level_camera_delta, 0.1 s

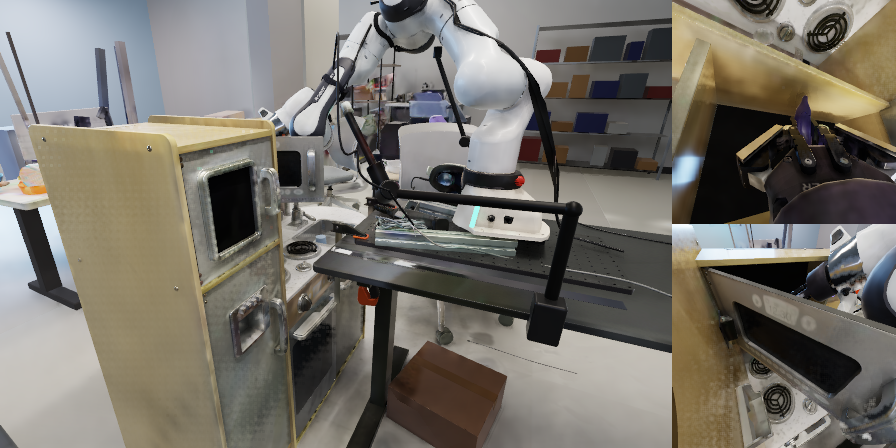R -315 238 1093, -75 66 -4, 6 0 -100, 25. Camera 523, 0 36 93, 100 1 0

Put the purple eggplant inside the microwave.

R501501500500500500475
